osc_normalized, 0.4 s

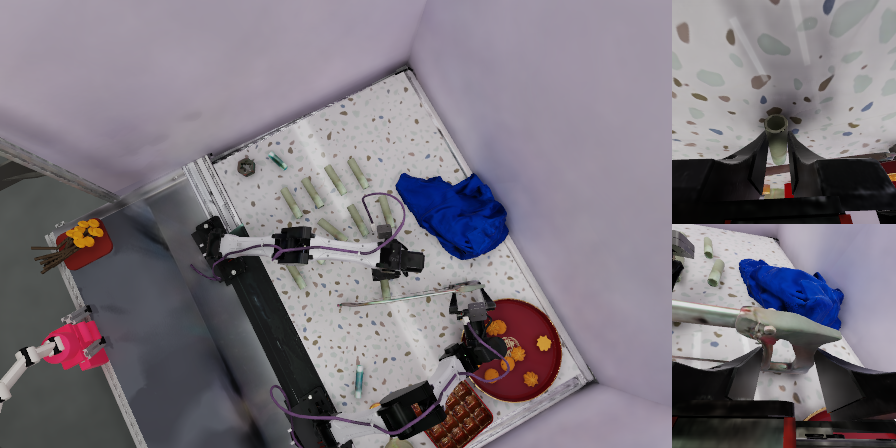R 557 -194 89, 44 89 -10, 88 -41 24, 72. L 380 -36 17, 1 -1 -100, 91 -41 1, 25. Camera 219 -13 1434, 9 13 -99, 84 -54 0

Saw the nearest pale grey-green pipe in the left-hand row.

[-0.306, 0.131, -0.014, 0.009, 0.034, -0.006, 0.32, 0.000, 0.000, 0.000, 0.000, 0.000, 0.000, 1.00]
